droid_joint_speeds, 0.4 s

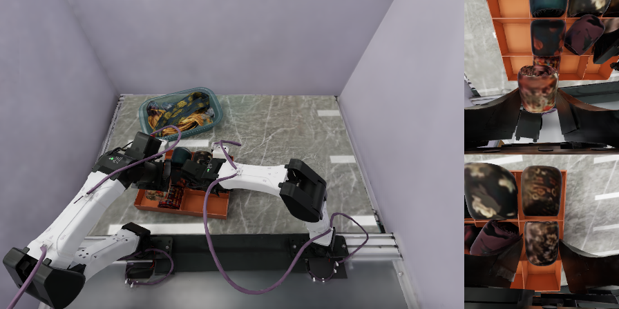R joints 66 117 88 -51 37 70, 232 48 72, 61 -11 -79, -13 -99 4, 72. L joints -23 58 55 -66 -6 -15, 173 244 162, 35 -4 -93, -12 -99 0, 60. Camera -119 10 858, 51 -2 -86, -1 -100 2

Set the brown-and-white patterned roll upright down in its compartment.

[-0.16, -0.06, 0.29, -0.12, -0.04, -0.24, 0.45, 0.00, 0.00, 0.00, 0.00, 0.00, 0.00, 0.52]
